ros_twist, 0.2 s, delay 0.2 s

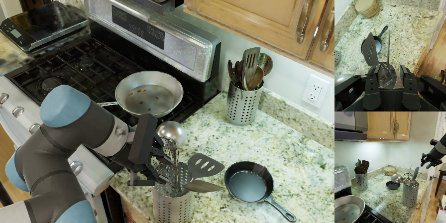R 375 -13 327, 50 -34 -80, -81 -50 -29, 34. Camera 60 -330 943, 51 50 -70, 69 -72 0

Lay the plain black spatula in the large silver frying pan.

twist: {linear: {x: 0.031, y: -0.020, z: -0.039}, angular: {x: 0.01, y: 0.02, z: 0.01}}
gripper: {position: 0.034}
